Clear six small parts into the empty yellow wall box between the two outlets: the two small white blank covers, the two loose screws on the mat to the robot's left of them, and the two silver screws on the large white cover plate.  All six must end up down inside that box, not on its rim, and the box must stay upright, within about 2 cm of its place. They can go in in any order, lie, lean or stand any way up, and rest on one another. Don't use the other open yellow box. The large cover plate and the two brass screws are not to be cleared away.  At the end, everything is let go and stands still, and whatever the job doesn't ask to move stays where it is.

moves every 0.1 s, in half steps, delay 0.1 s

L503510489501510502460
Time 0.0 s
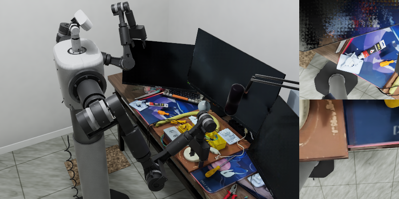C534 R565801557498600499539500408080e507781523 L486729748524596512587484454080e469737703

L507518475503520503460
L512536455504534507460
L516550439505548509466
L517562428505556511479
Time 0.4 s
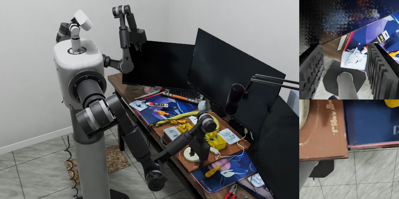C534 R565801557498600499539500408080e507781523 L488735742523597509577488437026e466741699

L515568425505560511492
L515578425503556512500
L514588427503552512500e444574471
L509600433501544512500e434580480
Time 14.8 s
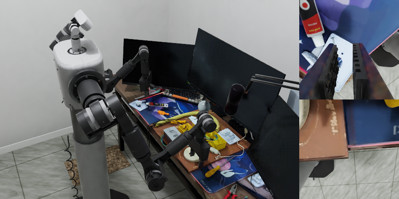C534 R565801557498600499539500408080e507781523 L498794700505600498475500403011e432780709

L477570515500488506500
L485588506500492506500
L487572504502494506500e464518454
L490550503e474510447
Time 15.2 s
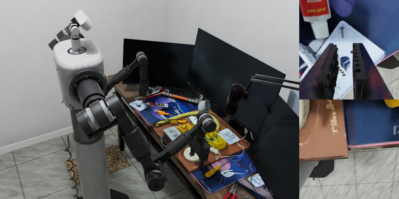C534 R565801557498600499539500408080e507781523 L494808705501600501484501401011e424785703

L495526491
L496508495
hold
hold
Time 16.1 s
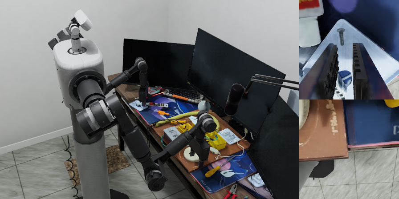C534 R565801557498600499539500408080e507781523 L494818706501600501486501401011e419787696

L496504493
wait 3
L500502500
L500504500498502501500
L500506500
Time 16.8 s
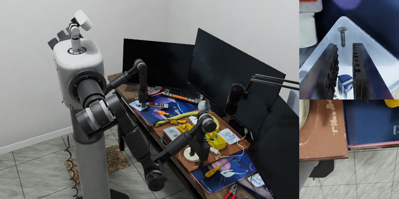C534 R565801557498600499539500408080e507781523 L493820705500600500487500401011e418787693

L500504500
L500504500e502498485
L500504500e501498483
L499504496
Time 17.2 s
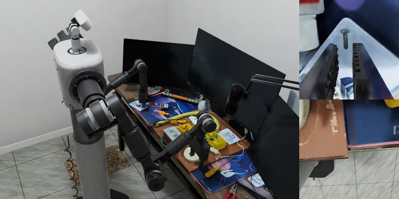C534 R565801557498600499539500408080e507781523 L493820706500600500486500401011e418787692

L499506498
L500506500
L500506500
L500500500
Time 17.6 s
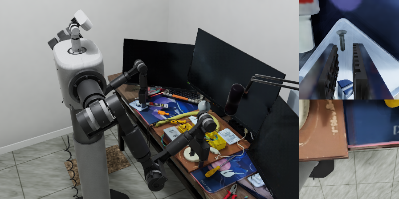C534 R565801557498600499539500408080e507781523 L493821705500600500486500401011e418787691

L500500500
L500500500
L498498501
hold
L506500500
L514500498
L510500499
hold
L500500500
hold
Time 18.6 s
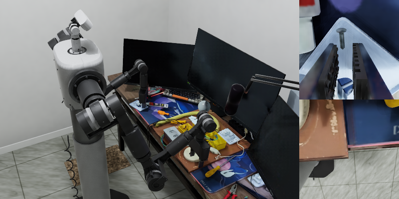C534 R565801557498600499539500408080e507781523 L494821705500600500486500401011e418787691

hold
hold
L500500500500500500494
L500500500500500500494
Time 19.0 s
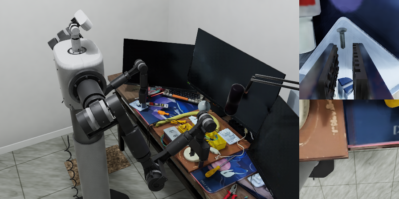C534 R565801557498600499539500408080e507781523 L494821705500600499486499401008e418787691

hold
hold
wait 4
L500482500
L500466500
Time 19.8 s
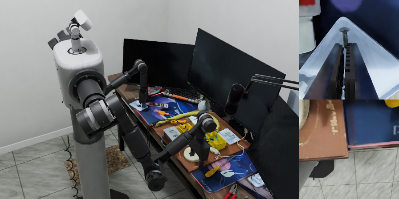C534 R565801557498600499539500408080e507781523 L493820705500600499486499401003e418787691

L502462501
L502464501
L502480501
L502494501
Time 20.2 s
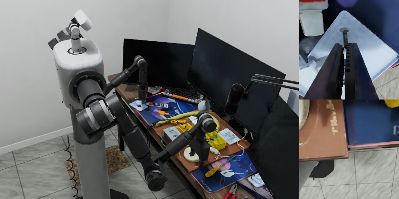C534 R565801557498600499539500408080e507781523 L493814705500600499486499401003e421786692

hold
hold
L503480497
L505460496499504498500
L510430493498508494500
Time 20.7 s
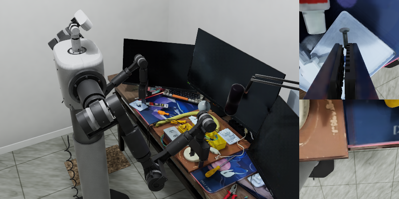C534 R565801557498600499539500408080e507781523 L493810705500600499486499401003e423785692

L512408490498510492500
L524420481498512492500
L533440471497514490500
L546468451497518488500
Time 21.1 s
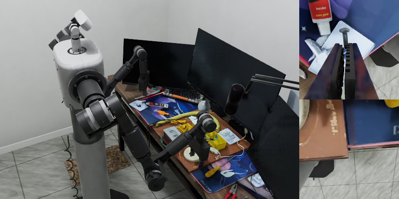C534 R565801557498600499539500408080e507781523 L496794702505600497478498403003e431780693

L558488435496520487500
L567500416494524487500e517486480
L576506405496528485500e518486484
L579508406497528484500
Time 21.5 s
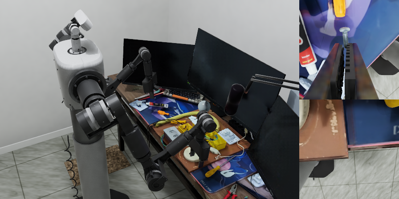C534 R565801557498600499539500408080e507781523 L510792687514599492462498408003e435777689

L580506404497528484500
L582506401497528482500
L578508402497526482500e525482499
L578508402499526484500e529480508
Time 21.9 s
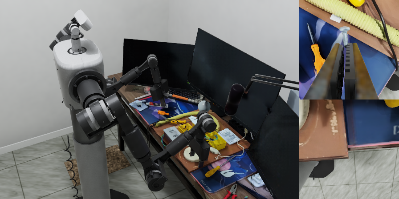C534 R565801557498600499539500408080e507781523 L528793666526596485443503418003e439773683

L579508408503526482500
L581506406503526480500
L580506402501526481500e536466494
L574508410501524481500e538466503
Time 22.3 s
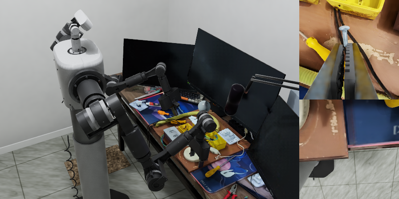C534 R565801557498600499539500408080e507781523 L545795645536591480429513431003e445768681

L569510423505522482500
L551526439505516488500
L536540452502510493500
L523550472501506496500e511492509
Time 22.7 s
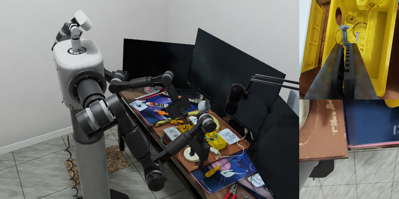C534 R565801557498600499539500408080e507781523 L559799630543587476422523442002e451762680

L511558488e508500519
L506550500
L502538501
L500520500
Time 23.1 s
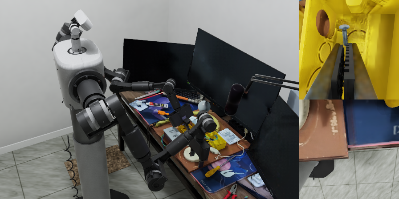C534 R565801557498600499539500408080e507781523 L562809627544586475421524443002e452761681

L498506501
hold
hold
L498500501500500500514
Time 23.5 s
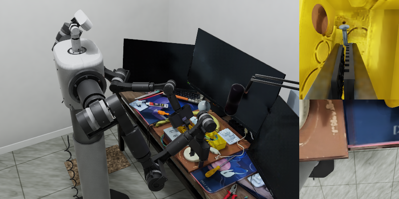C534 R565801557498600499539500408080e507781523 L562811627544586476421524443002e452761681

L500500500500500500514
hold
hold
hold
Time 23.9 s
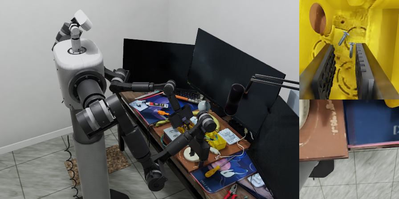C534 R565801557498600499539500408080e507781523 L562811627544587476421524443016e452761681

hold
L498478501
L496456501
L494440514501500502500
L491432526e520486534
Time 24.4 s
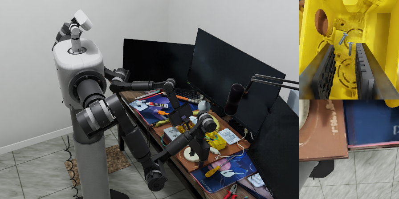C534 R565801557498600499539500408080e507781523 L560806627543587476420523444016e453760682

L490452551505500509500e526484547
L489476576510500514500
L484492601512498519500
L477504621516498525500
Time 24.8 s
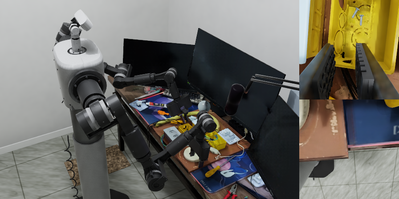C534 R565801557498600499539500408080e507781523 L556798639534592480418519445016e457757690

L478506631516498527500
L478506631516498527500
L476510626516498525500
L479510621513498523500
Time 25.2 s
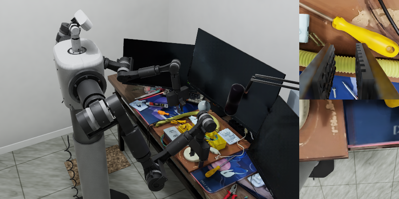C534 R565801557498600499539500408080e507781523 L551800665515598491416508447016e462752700

L485526592510498520500
L492540565508498514500
L492544536507498508500
L497544518
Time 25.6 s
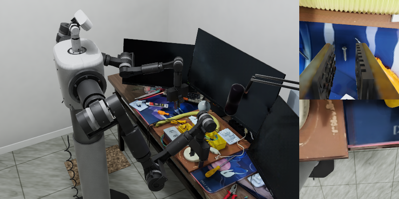C534 R565801557498600499539500408080e507781523 L547806682502600498416501446016e464749706

L497526505
L496508501
hold
hold
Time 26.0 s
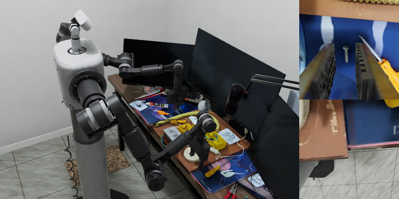C534 R565801557498600499539500408080e507781523 L547810684501600499416500446016e464750706

L498510507501496502500
L495518512501492502500
L494530514501490502500
L494540514501490502500
L496534507
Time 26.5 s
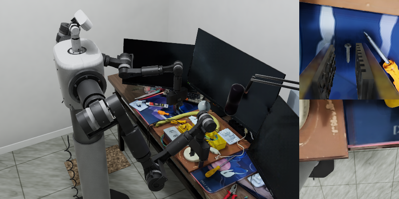C534 R565801557498600499539500408080e507781523 L547815686500600499419500441016e463751706

L496526501
L498514499
L499504498
L500500500
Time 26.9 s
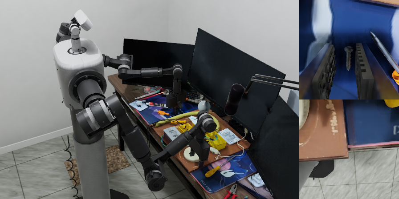C534 R565801557498600499539500408080e507781523 L546820687500600500420500440016e462752706

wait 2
L499502498
L499504498
L501504498
L501504498
hold
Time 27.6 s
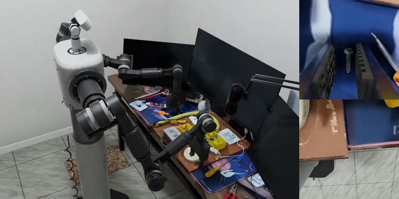C534 R565801557498600499539500408080e507781523 L546820687500600500420500439016e462752706

L500504500
L500504500
L500504500
L499506498
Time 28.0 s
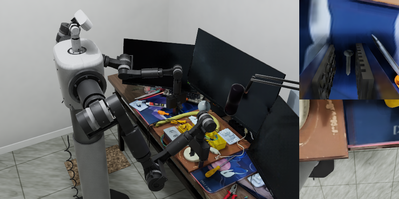C534 R565801557498600499539500408080e507781523 L546821687500600500420500439016e462752706

L500506500
L500504500
L500500500
hold
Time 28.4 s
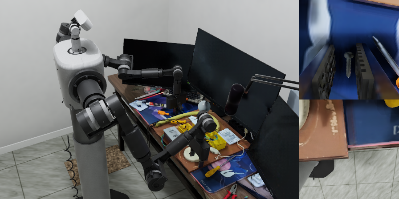C534 R565801557498600499539500408080e507781523 L546822687500600500420500439016e462752706

L500500500
L498498501
L498496499
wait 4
L498500501500500500489
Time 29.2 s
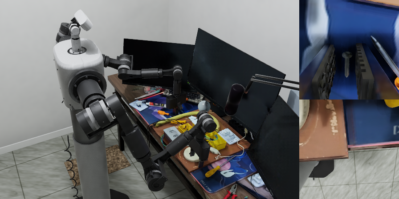C534 R565801557498600499539500408080e507781523 L546822686500600500420500440016e462752706

L498500501500500500489
hold
hold
hold
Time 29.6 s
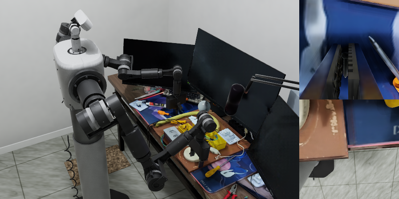C534 R565801557498600499539500408080e507781523 L546822686500600500420499440005e462752706

hold
L500500500500500500505
hold
L500484500
L500466500
L504462501
L504464501
L502478499
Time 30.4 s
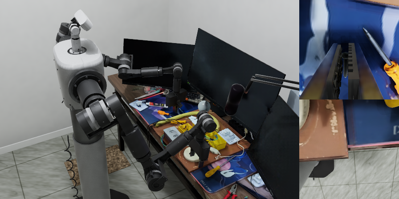C534 R565801557498600499539500408080e507781523 L545816686499600500420499440005e463752706

L502494501
hold
hold
L503478495498500499500
L504458491497500497500
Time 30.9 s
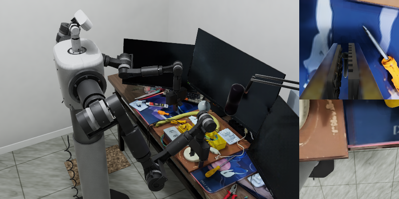C534 R565801557498600499539500408080e507781523 L545814686499600500420499440005e463751707

L509444474495500491500
L513436459490500488500
L518456432488500487500
L522476412487500483500
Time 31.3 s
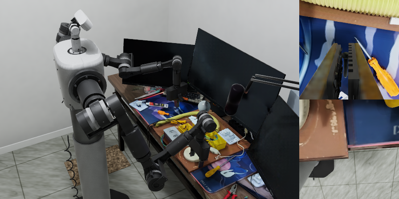C534 R565801557498600499539500408080e507781523 L548802680506600495421501439005e463751706

L524486389482502480500
L527492378482500480500
L525494372482500480500
L524494370479502479500
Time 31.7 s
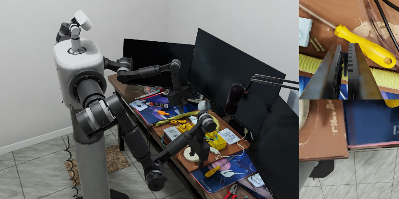C534 R565801557498600499539500408080e507781523 L554799657521596483421506438005e461754698

L522496377482502480500
L521500386484502482500
L515516410488502487500
L511534436490500493500e493506483
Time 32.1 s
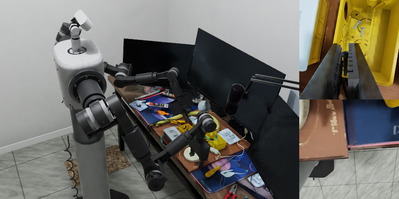C534 R565801557498600499539500408080e507781523 L560797633536589470422510438005e458756688

L505550461495500497500e497506497
L506560484
L504550493
L501536496
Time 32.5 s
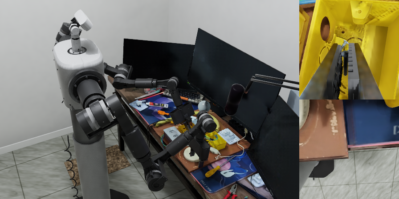C534 R565801557498600499539500408080e507781523 L562806626538586467423510437005e457757685

L499518496
L498506499
hold
hold
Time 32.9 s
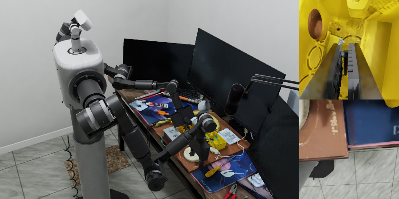C534 R565801557498600499539500408080e507781523 L562811625537587467423510438005e456757684

hold
hold
L499500498499500498514
L500500500499500498511
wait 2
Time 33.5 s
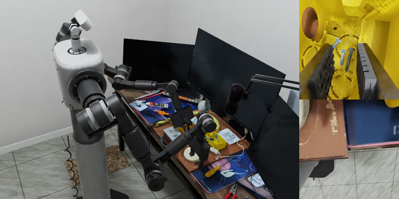C534 R565801557498600499539500408080e507781523 L562812625537587467422510438018e456758684

hold
hold
L501480502
L497462503
L497444511
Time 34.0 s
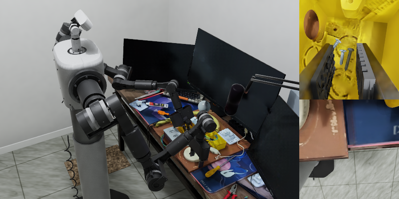C534 R565801557498600499539500408080e507781523 L561809624537587467422510438017e456758685

L495434520
L495450541500496500500
L497468559502492499500e503508551
L492490588502490501500e492520567
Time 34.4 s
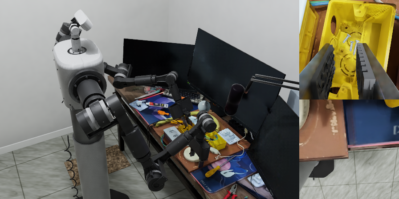C534 R565801557498600499539500408080e507781523 L560798630537587467423509436017e457758690

L491506613504488501500
L490510624504486499500
L488512629502486501500
L486512629501480504500
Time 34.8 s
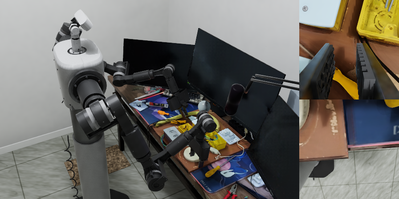C534 R565801557498600499539500408080e507781523 L558798653540588473429511431017e453763703

L487512627499472504500
L488512622495464504500
L487510620491456505500e464530513
L489516603491458505500e468528489
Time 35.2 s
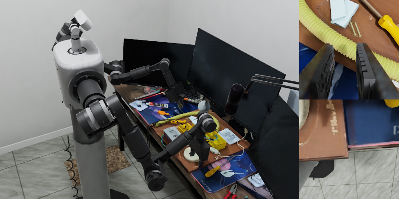C534 R565801557498600499539500408080e507781523 L555800680543588481447507416017e448768714

L494520581491464505500
L504534555495474504500
L513544538496482501500e491510469
L513544517496490501500e495506456
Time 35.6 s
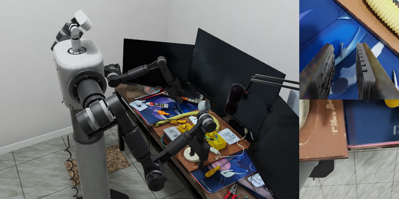C534 R565801557498600499539500408080e507781523 L555803694545588486467502406017e443772714

L513540496496494501500
L507522496
L501506498
hold
